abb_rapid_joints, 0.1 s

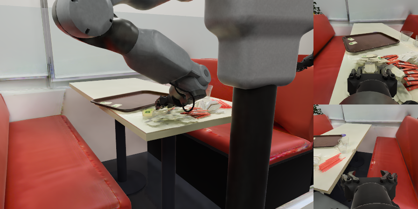R joints 84 -75 -86 116 4 -28 -78, 300 -453 137, 76 30 -57, 38 -93 2, 89. L joints 99 -28 15 -131 -30 -14 -60, 253 208 51, 88 -1 -47, 1 -100 4, 51. Camera -617 567 288, 91 -35 -23, -36 -93 -1
T_ROB_R: MoveAbsJ [84.1,-74.7,-85.8,116.3,3.8,-28.2,-78.4], vmax, fine, tool0;
T_ROB_R: g_MoveTo 89.4;
T_ROB_L: MoveAbsJ [99.0,-27.7,14.9,-131.4,-30.3,-13.8,-60.0], vmax, fine, tool0;
T_ROB_L: g_MoveTo 51.0;

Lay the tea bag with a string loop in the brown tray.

T_ROB_L: MoveAbsJ [97.8,-28.6,14.7,-130.4,-31.0,-13.4,-59.2], vmax, fine, tool0;
T_ROB_L: g_MoveTo 50.9;
